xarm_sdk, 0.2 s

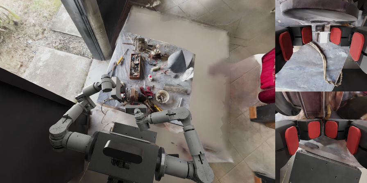R 385 67 32, 35 19 -92, 25 -96 -11, 2. L 441 185 52, 2 -17 -99, -98 -20 1, 21. Camera 128 -36 1303, 30 7 -95, 23 -97 0
right.set_servo_cartesian([384.9, 66.7, 32.0, -173.2, -22.4, 11.8])
right.set_gripper_position(15)
left.set_servo_cartesian([440.8, 185.1, 52.4, 179.4, -9.8, -78.1])
left.set_gripper_position(172)

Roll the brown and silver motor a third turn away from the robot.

right.set_servo_cartesian([380.7, 64.5, 45.1, -173.2, -20.9, 11.8])
right.set_gripper_position(0)
left.set_servo_cartesian([439.1, 184.6, 54.3, 179.3, -9.7, -78.1])
left.set_gripper_position(98)
